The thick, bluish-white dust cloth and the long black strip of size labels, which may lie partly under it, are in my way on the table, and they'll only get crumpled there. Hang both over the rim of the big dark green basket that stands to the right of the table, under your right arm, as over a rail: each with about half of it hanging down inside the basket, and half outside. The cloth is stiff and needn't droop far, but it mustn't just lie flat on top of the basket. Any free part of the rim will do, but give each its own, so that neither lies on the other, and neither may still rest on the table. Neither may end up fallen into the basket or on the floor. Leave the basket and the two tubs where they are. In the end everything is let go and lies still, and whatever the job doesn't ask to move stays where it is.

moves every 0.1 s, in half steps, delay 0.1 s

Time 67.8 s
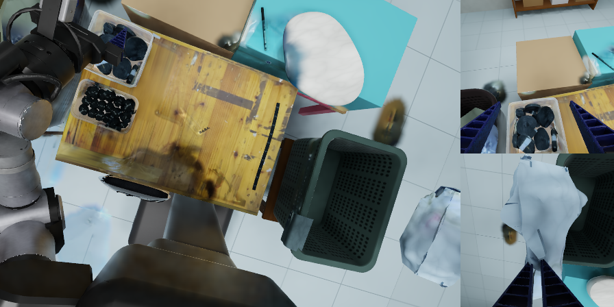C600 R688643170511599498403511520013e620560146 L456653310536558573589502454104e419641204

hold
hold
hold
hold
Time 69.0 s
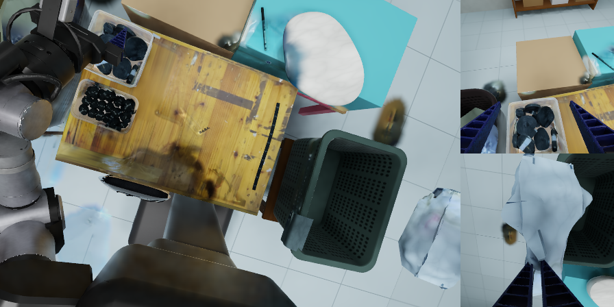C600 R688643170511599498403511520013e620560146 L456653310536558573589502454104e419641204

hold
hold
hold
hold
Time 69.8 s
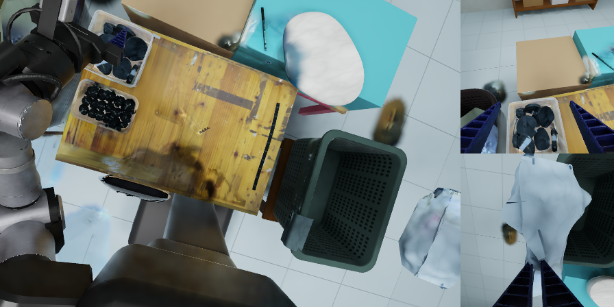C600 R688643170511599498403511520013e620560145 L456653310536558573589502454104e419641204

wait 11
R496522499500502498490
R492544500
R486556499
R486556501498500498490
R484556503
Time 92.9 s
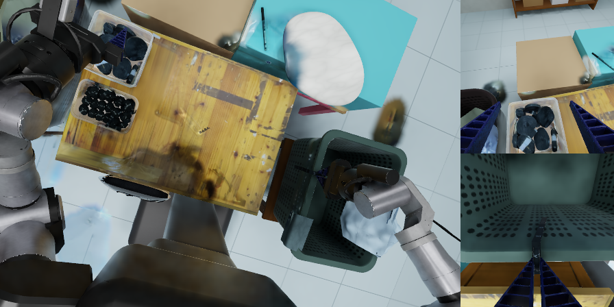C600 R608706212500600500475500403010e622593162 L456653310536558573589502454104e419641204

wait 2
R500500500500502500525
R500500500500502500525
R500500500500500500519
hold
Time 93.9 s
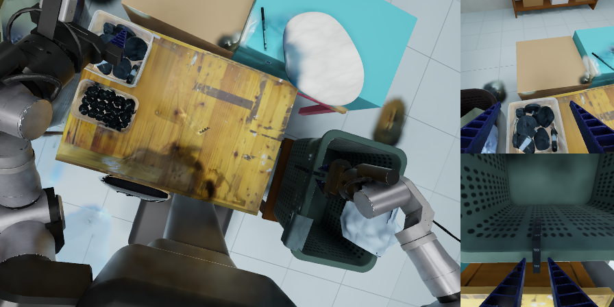C600 R608706212500600500475500403034e622591161 L456653310536558573589502454104e419641204

R500428500
R503408507
R499408506
R499410504
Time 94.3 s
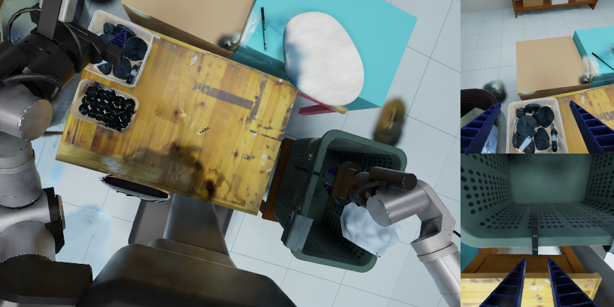C600 R608690212500600500474500403034e623583159 L456653310536558573589502454104e419641204

R499410504
R501446504
R501482504
hold
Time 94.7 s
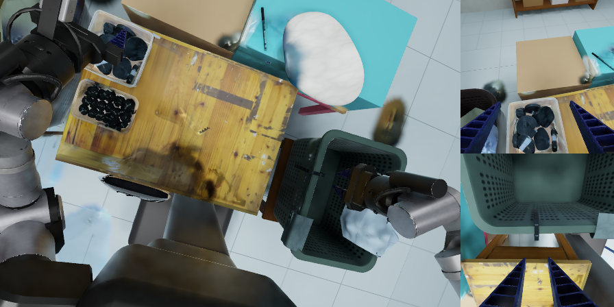C600 R608679213500600500474500403034e623575156 L456653310536558573589502454104e419641204

hold
hold
hold
hold
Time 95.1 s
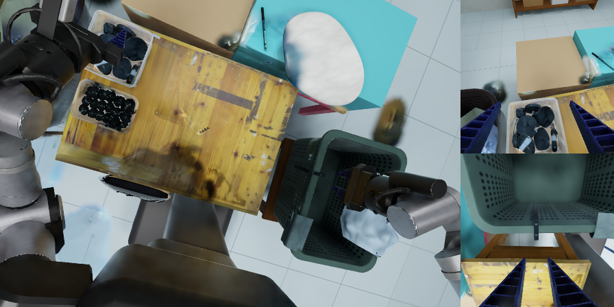C600 R607679212500600500474500403034e623575156 L456653310536558573589502454104e419641204

hold
hold
hold
hold
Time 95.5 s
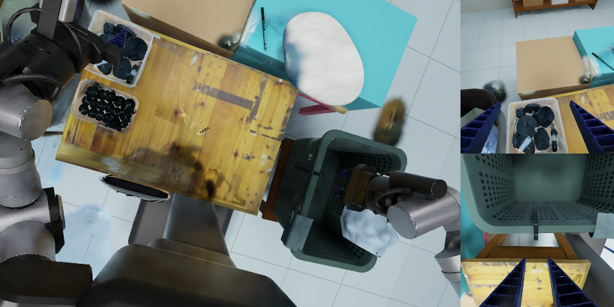C600 R607679212500600500474500403034e623575156 L456653310536558573589502454104e419641204

hold
hold
hold
hold
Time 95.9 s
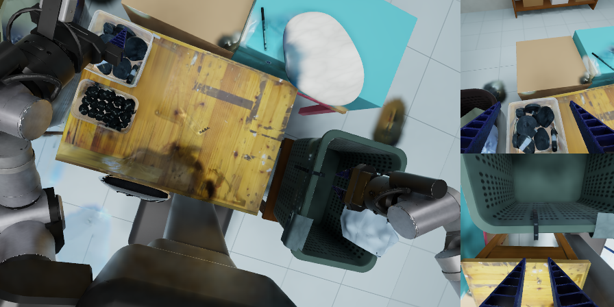C600 R607679212500600500474500403034e623575156 L456653310536558573589502454104e419641204

done
